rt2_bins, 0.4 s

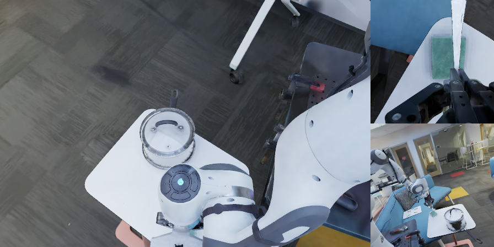R 385 412 96, 0 -1 -100, 97 26 -1, 6. Camera 313 594 974, 17 -47 -87, -94 -34 0

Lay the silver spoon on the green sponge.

0 127 128 110 128 128 128 255
